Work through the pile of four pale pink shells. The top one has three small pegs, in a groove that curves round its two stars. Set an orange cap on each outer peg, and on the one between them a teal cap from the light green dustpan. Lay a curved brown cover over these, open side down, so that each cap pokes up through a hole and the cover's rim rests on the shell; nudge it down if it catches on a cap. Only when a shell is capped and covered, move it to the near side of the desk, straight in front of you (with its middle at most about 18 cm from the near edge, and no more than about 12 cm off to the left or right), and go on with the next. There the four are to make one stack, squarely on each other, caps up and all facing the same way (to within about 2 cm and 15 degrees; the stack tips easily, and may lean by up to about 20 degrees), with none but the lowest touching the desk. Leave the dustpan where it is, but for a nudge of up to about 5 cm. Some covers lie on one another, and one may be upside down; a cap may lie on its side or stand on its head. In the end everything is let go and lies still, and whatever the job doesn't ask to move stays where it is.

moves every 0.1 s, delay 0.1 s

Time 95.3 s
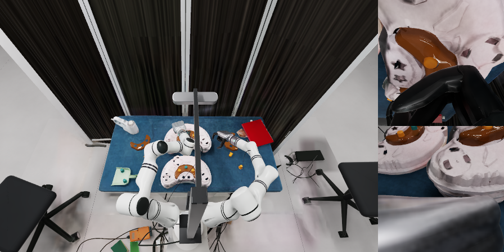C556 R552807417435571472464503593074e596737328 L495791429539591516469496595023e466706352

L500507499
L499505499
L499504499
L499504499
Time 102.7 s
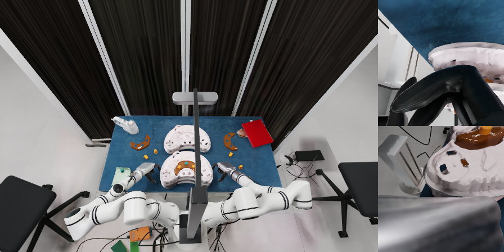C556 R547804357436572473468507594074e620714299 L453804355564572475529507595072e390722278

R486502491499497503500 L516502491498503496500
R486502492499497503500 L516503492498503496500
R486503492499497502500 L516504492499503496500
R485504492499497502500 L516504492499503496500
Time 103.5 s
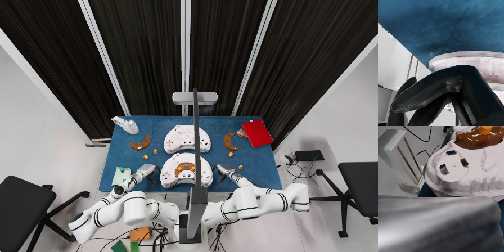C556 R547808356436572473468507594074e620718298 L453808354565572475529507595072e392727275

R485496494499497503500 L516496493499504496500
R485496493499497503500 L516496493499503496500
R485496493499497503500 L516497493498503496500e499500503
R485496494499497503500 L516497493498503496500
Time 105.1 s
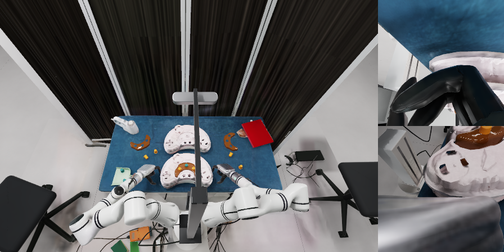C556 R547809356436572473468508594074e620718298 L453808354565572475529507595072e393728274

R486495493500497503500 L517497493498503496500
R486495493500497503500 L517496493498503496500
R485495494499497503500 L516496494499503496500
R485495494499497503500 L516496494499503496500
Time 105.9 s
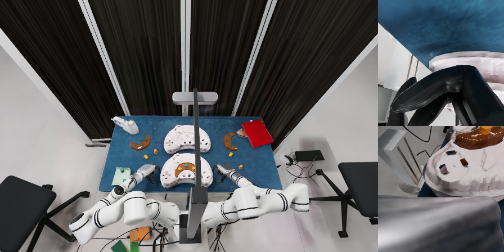C556 R547808356436572473468507595074e620718298 L453808354565572475529507595072e393728275

R485495493499497503500 L516497493498503496500e499500503
R485495493499497503500 L516497493498503496500
R485495493500496503500 L516497493498503496500
R485495493500496503500 L516497493498503496500
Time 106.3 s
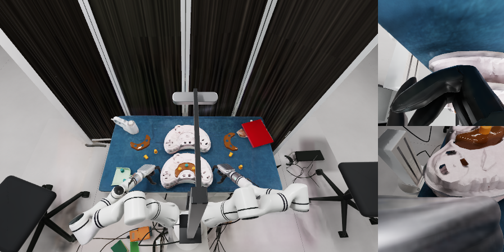C556 R547808356436572473468507594074e620718298 L453808354565572475529507595072e393728275

R485496493499497503500 L516496493498503496500
R485496493498497503500 L516496493498503496500
R485496493499497503500 L516496493499503496500
R485496493499497503500 L516496493499503496500
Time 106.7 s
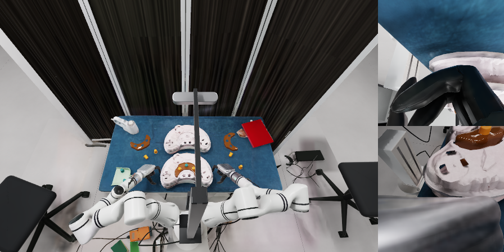C556 R547808356436572473468507595074e620718298 L453808354565572475529507595072e393728275

R486496493499497503500 L516496493498503496500
R485496493499497503500 L516496493498503496500
R485496493499497502500 L516497493498503496500
R486496493499497502500 L516497493498503496500
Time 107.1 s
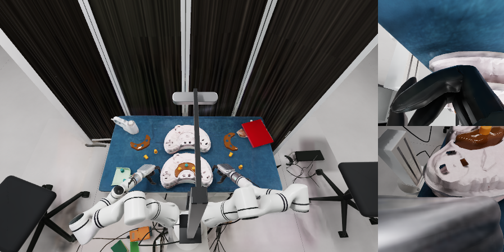C556 R547809356436572473468507594074e620718298 L453808354565572475530507595072e393728275

R485494494499497503500 L516496493499503496500
R485494494499497503500 L517496493499503496500
R485494494499497503500 L516496493498503496500
R485495493499497503500 L516496493498503496500
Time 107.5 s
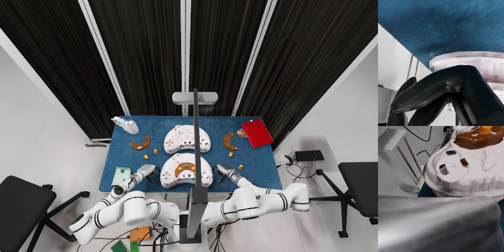C556 R547809356436572473468508595074e620718299 L453808354565572475530507595072e393728274

R485495493500496503500 L516497493498503496500
R485495493500496503500 L516497493498502496500
R485495493499497503500 L516496493499502496500
R486496493498497503500 L517496493499503496500
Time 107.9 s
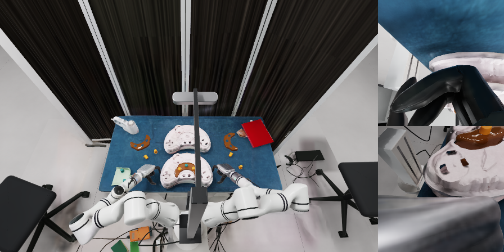C556 R547808356436572473468507594074e620718298 L453809354565572475529507595072e393728275

R484500494499497503500 L515500495499503496500
R483504494499497503500 L514505496498504496500
R483507493499497503500 L515507495498503496500
R484507493499497503500 L517506495499503496500
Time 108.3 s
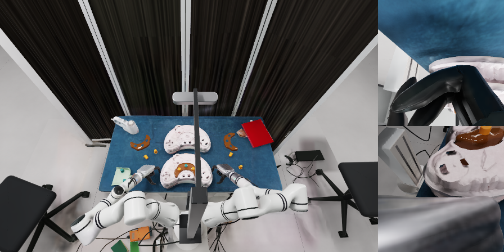C556 R546810356436572473468507594074e619720298 L453811354565572475529507595072e394730274

R487503494499497503500 L515502495499503496500
R488500495499498502500 L514499496498503496500
R492499497 L510499497499502498500
R494498499499499501500 L506499499500501499500
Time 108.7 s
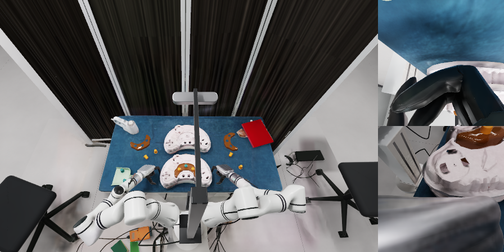C556 R546813356435571473468507595074e619722298 L452813355565572475529507595072e396733273

R497498500500499500500 L502500500
R500498501 L499500501500500500500
R506498501 L493500501
R514499501 L488499500
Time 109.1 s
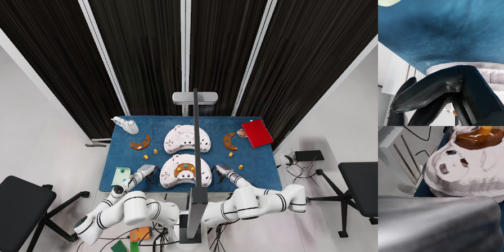C556 R546812356435570472467507594074e619721298 L452813355565572475530507595072e396733273

R514491502501502497500 L488489501501499501500
R509481504501504495500 L493478501502498502500
R508482515500509497500 L483482503504497505493
R515492526500511495500 L470491504505495507493
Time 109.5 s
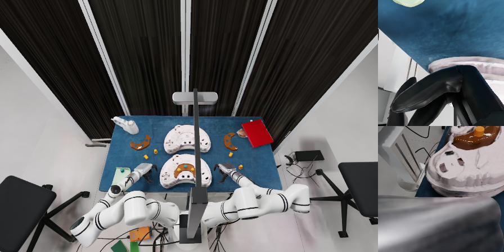C556 R551807359437574477473508596074e619716300 L447807356563575478527505596072e395730270

R518497530500511494500e494487534 L464494507506494507500
R517498530500511494495 L465496508506494507488
R518499529500510493495 L465500508506494506488
R518500529500510494500 L464501507506494506500
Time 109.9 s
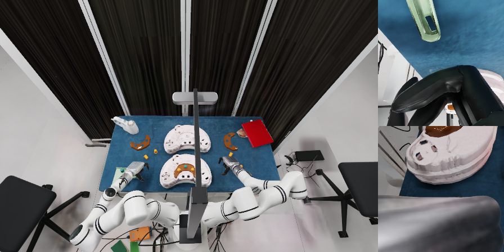C556 R558807371441580486490510599074e617712312 L432805359555583490520498598060e398730264

R512500520500507496500 L477500505503495503500
R512500520500507495500 L477500505503496503489
R514501525500509494500 L470501507505496505489
R518500531501510494500 L464501508506493506500
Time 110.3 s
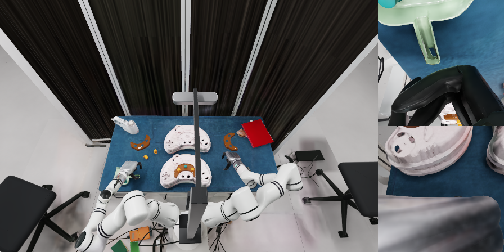C556 R563807379445583491500510599074e614710319 L422806361551586497516494599051e403734260

R511500520500506496500 L477500505504495503500
R511500521500507496494 L478501506504495504493
R515501526500510494494 L471501508505495506493
R518500532501511493500 L464501509507493507500
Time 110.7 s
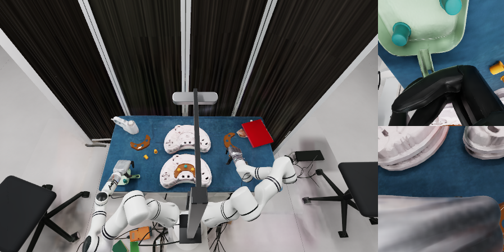C556 R570807390452588498515510598069e609710327 L409806365542591508509488599042e409740259

R510499520501506496500 L478501505504495504500
R511499520500506496500 L483502505504495503500
R516501526500509494500 L477502509506494506500
R518499533501511493500 L472502510508492506500
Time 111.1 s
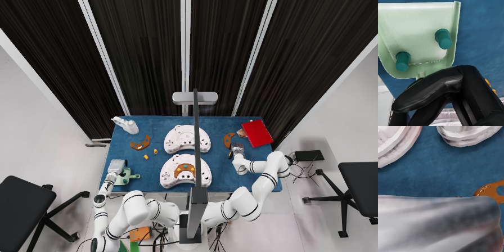C556 R577808400459591504527508596069e602710334 L399807367532593518503480598042e415747260

R516501531500512493494 L481507508506494505500
R514501529500512493494 L491512505504496502500
R510501524501510494500 L497512503503498501500
R505502520501512493500 L498506502e501502503
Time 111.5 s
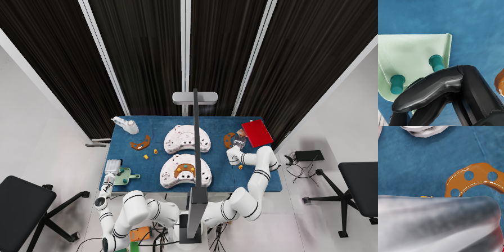C556 R582808410468594509541505591063e593712341 L393810369525594525499475597042e421753262

R503503516500515491500 L500502501e494496499
R497502510500510495500
R494503504500510495500
R495504502500514491500
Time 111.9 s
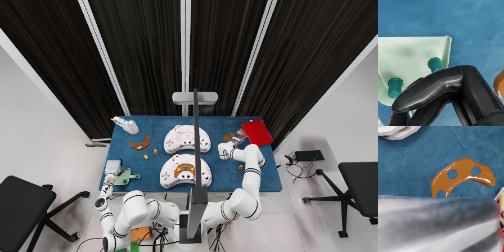C556 R584809416481597514558499582063e579719347 L393811370525593526498473596042e421753263

R491503501500509495500
R494505500500503498500
R502505500500502498500 Le494496498
R499507499500502499500 Le494495498
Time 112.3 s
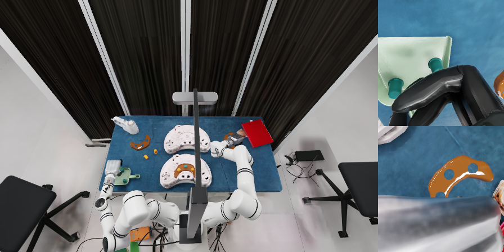C556 R582811417488598515564496576063e569724348 L393811370525593527498473596042e421753263

R498507500500502499500
R498508500500502498500
R498506500
R498503500
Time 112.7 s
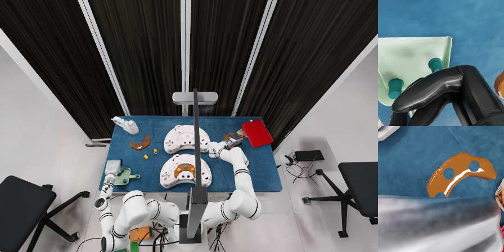C556 R582814416491598516566495575063e565727348 L393811370525593526498473596042e420752262

hold
hold
hold
hold
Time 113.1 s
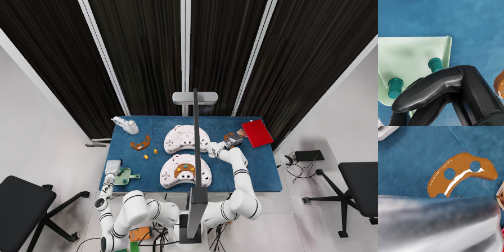C556 R582814417491598516566494575063e564728347 L393811370525593526498473596042e420752262

R500505499500501501500 L500505501
R499511498500502501500 L500510501
R499513497 L501512502
R499513498 L501511502
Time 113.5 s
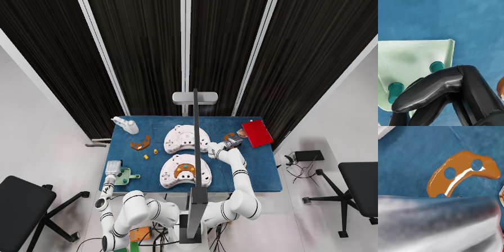C556 R581817416490598516568495574063e563730346 L392814370525593526499474597042e421754264

R500510500 L501509502
R500508500 L501507502e498500503
R500504500500500500487 L501504501500500499490e495498501
R500502501500500500487 L501503500499500499490
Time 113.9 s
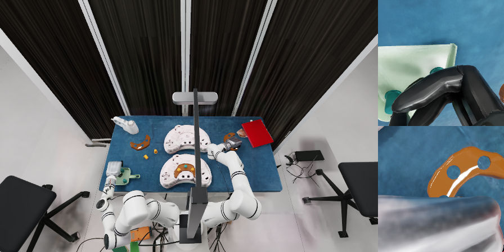C556 R581820416490598516568495573059e560733345 L392817370525593526498473596039e421755265

R500500501500500500465 L500501501500500500474
R499500500500500500470 L501500501500500500478
R500500500500500500483 L501499501501500500495
R500500500500500500483 L501499501501500500495
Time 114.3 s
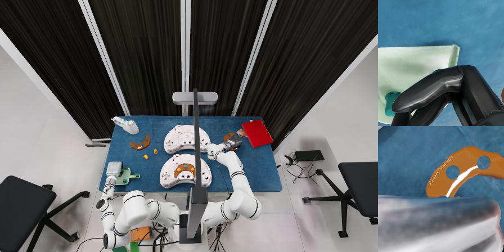C556 R581821416490598516568495573039e560733345 L392818370525593526498474597017e420754265

R500488499500501500483 L501489501500501499495e491491494
R499476498 L502479501e484484489
R494475489500502502490 L513479508500504501490
R487481478499503505490 L525485514500507501490
